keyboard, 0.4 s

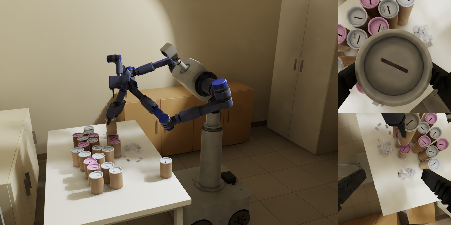R -355 626 2054, 3 91 -42, -100 -1 -9, 82. L -391 743 1871, -40 90 16, 36 0 93, 71. Base. Camera 949, 0 34 94, 100 0 0

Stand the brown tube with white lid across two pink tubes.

L> f8 w2 z11
